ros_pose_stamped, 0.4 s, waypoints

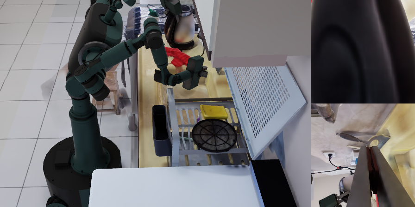R 704 -111 170, 63 72 -29, -18 -22 -96, 0. L 598 371 195, 26 15 -95, -52 85 -1, 52. Base. Head 20 49. Camera 377 -1678 1270, 4 76 -64, 100 -5 0
right_pose: {position: {x: 0.7039, y: -0.1109, z: 0.1697}, orientation: {x: -0.751, y: 0.281, z: -0.213, w: 0.558}}
right_gripper: {position: 0.0000}
left_pose: {position: {x: 0.5976, y: 0.3706, z: 0.1952}, orientation: {x: -0.270, y: 0.951, z: 0.037, w: 0.148}}
left_gripper: {position: 0.0523}
base: {forward: 0.0000, left: 0.0000, turn_left: 0.000}
head: {pan: 0.350, tilt: 0.853}

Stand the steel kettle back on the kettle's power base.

right_pose: {position: {x: 0.7038, y: -0.1111, z: 0.1697}, orientation: {x: -0.752, y: 0.281, z: -0.215, w: 0.556}}
right_gripper: {position: 0.0413}
left_pose: {position: {x: 0.5981, y: 0.3709, z: 0.1901}, orientation: {x: -0.270, y: 0.951, z: 0.037, w: 0.148}}
left_gripper: {position: 0.0119}
base: {forward: -0.0005, left: 0.0000, turn_left: -0.002}
head: {pan: 0.346, tilt: 0.848}
